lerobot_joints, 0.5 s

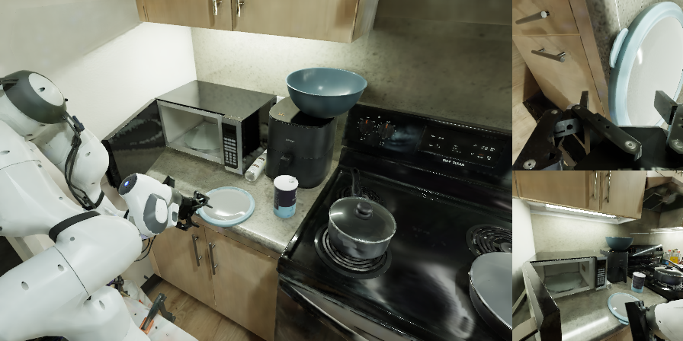R joints -100 -41 133 -157 16 208 142, 471 107 16, 60 -21 -77, 72 -26 64, 80. Camera -117 -436 771, 71 39 -58, 48 -88 0
{"j1.pos": -99.8, "j2.pos": -40.6, "j3.pos": 133.0, "j4.pos": -157.1, "j5.pos": 15.5, "j6.pos": 207.6, "j7.pos": 141.8, "grip.pos": 91}

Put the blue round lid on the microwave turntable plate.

{"j1.pos": -99.0, "j2.pos": -41.1, "j3.pos": 132.6, "j4.pos": -156.8, "j5.pos": 16.0, "j6.pos": 207.1, "j7.pos": 141.7, "grip.pos": 46}
